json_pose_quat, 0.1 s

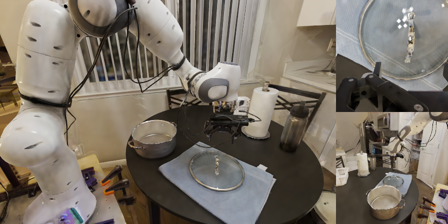R 598 -123 160, 3 1 -100, -70 71 -2, 88. Camera 75 -513 610, 49 76 -43, 83 -55 -3
{"arm": {"position": [0.598, -0.123, 0.160], "rotation": [0.017, -0.379, 0.925, -0.003], "gripper": 0.088}}

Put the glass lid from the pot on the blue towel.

{"arm": {"position": [0.582, -0.125, 0.161], "rotation": [0.002, -0.375, 0.927, 0.003]}}
